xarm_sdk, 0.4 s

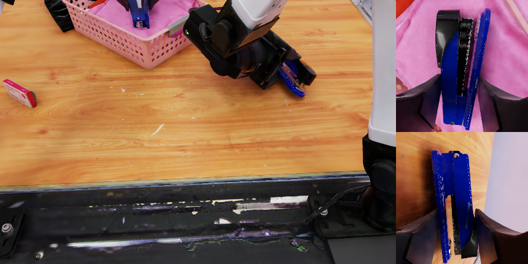R 334 -245 34, 63 -66 -40, 9 -44 89, 47. L 521 67 84, 67 17 -73, 22 -98 -3, 45. Camera -218 -27 437, 68 -4 -74, -6 -100 0
right.set_servo_cartesian([334.2, -245.3, 34.3, 113.9, -12.6, 38.1])
right.set_gripper_position(456)
left.set_servo_cartesian([521.0, 67.4, 84.1, -177.6, -43.3, 10.9])
left.set_gripper_position(438)

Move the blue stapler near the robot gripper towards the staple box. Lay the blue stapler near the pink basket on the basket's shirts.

right.set_gripper_position(349)
left.set_servo_cartesian([528.0, 68.2, 80.0, -178.5, -45.9, 12.6])
left.set_gripper_position(338)
